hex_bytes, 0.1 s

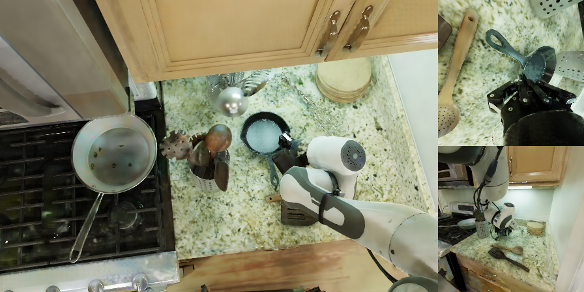R 194 1057 332, -31 89 33, -56 -45 70, 6. Camera 1104, -1 95 31, 100 1 0

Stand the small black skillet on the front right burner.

80580A7FF7F78047F7FE9
